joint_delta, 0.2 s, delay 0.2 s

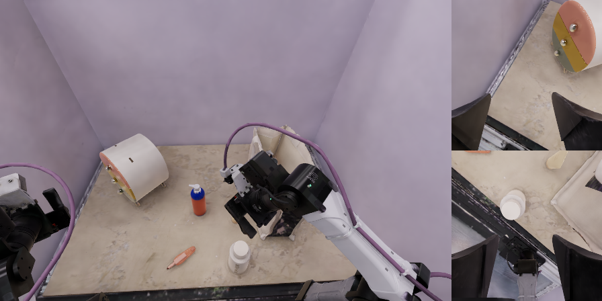R joints 44 78 102 -86 1 1, 180 -130 294, 33 30 -89, 69 -72 1, 75. L joints 30 42 71 -54 2 1, 190 409 329, 80 43 -43, 47 -88 0, 87. Camera -86 -33 839, 70 -5 -71, -5 -100 2

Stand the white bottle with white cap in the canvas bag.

R555455355567500500501
